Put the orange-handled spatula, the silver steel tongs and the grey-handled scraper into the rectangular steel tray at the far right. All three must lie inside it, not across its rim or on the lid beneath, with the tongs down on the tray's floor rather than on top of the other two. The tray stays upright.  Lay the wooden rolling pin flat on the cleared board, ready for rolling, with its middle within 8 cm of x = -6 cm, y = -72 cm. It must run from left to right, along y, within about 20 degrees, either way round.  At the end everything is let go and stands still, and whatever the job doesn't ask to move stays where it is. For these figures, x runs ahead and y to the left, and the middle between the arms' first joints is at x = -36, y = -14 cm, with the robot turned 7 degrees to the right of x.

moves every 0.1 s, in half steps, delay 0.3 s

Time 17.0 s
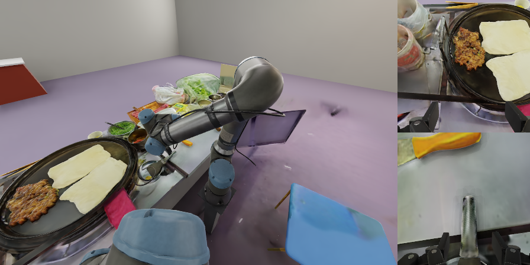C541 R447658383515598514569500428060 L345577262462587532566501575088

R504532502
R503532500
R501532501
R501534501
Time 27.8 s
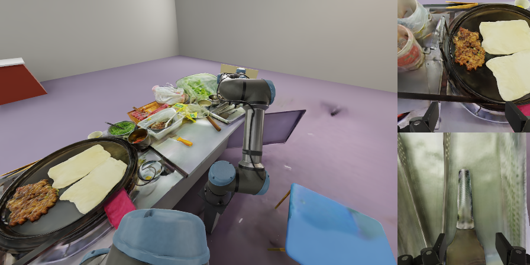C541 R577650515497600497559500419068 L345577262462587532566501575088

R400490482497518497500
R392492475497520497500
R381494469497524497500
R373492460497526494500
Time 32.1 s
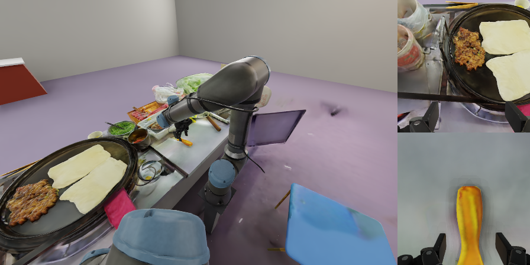C541 R470666420515598491445500416068 L345577262462587532566501575088

R501520499
R501514499
R501510499500498500460
R500506500500498500460
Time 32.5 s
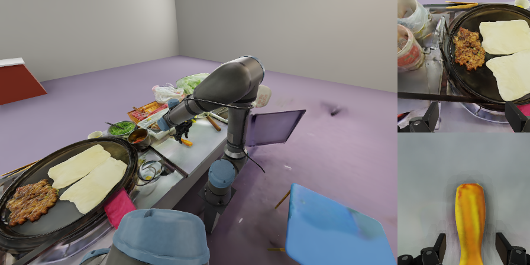C541 R470671421515598491445500416068 L345577262462587532566501575088

R501502499500498500460
R500500500500500500460
R500500500500500500460
R500500500500500500460
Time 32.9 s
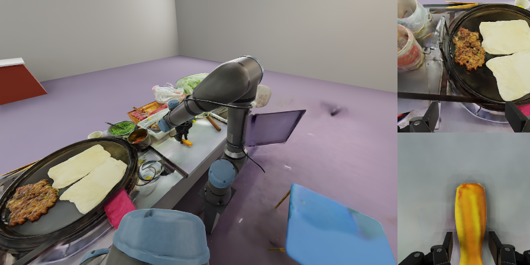C541 R470673420515598491446500416051 L345577262462587532566501575088

R500500500500500500460
hold
hold
hold
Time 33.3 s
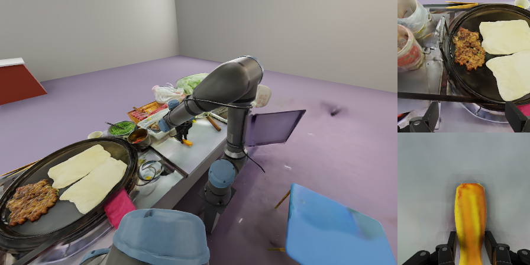C541 R470673420515598491446500416041 L345577262462587532566501575088

hold
R506472500
R510442502
R528410507
R543402512
R567404515
R575412518
R555446513
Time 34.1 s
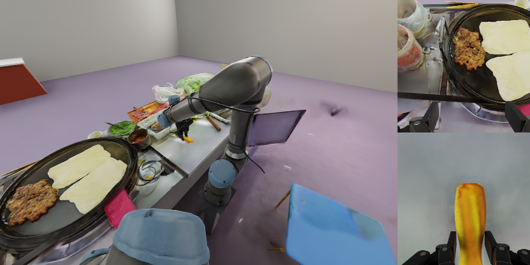C541 R472665420515598491446500416041 L345577262462587532566501575088

R524474508
hold
hold
hold
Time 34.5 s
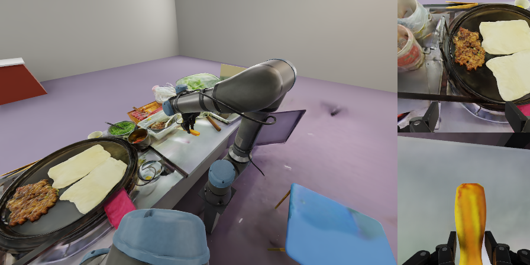C541 R484649423515598491446500416041 L345577262462587532566501575088

R500498503
R501498510499498501490
R500496521499494501490
R501494534499490501490
R503490546500486503490
R508488557498484504490
R510488569498482504490
